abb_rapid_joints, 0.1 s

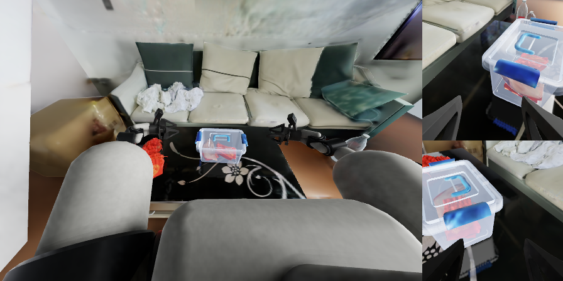R joints 3 66 0 -104 47 -2 -54, 540 -265 217, 50 81 -31, 85 -53 0, 59. L joints -5 36 12 -91 18 6 -80, 579 254 217, 38 -87 -31, -92 -40 0, 59. Torso joints 362. Base. Camera 64 58 644, 70 0 -71, -1 -100 0
T_ROB_R: MoveAbsJ [3.0,66.4,-0.3,-103.8,46.8,-2.2,-53.7], vmax, fine, tool0;
T_ROB_R: g_MoveTo 59.2;
T_ROB_L: MoveAbsJ [-5.4,35.8,12.2,-90.8,18.4,6.5,-80.0], vmax, fine, tool0;
T_ROB_L: g_MoveTo 59.5;
Set_torso [362.5];
Set_base [0.0,0.0,0.0];

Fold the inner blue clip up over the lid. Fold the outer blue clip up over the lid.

Stop;
